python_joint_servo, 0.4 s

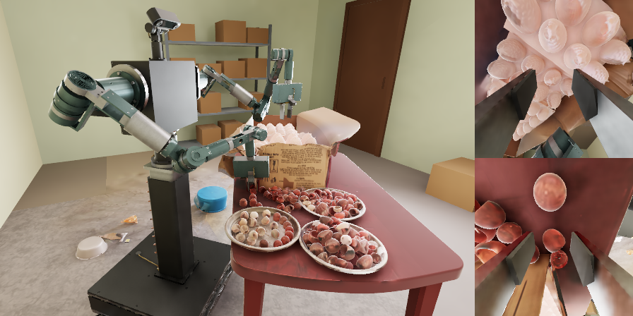R joints -45 110 30 -59 33 88 141, 368 113 39, 4 17 -98, -98 -18 -7, 41. L joints -141 -72 121 -111 -58 138 -23, 450 374 327, 0 0 -100, -58 -82 0, 40. Camera 672 -925 578, -32 88 -34, 94 34 0
right.servo_j([-0.787, 1.914, 0.526, -1.027, 0.569, 1.539, 2.464])
right.gripper.move(0.041)
left.servo_j([-2.469, -1.252, 2.104, -1.935, -1.020, 2.415, -0.395])
left.gripper.move(0.040)

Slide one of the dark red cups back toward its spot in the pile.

right.servo_j([-0.788, 1.923, 0.503, -0.979, 0.577, 1.495, 2.459])
right.gripper.move(0.039)
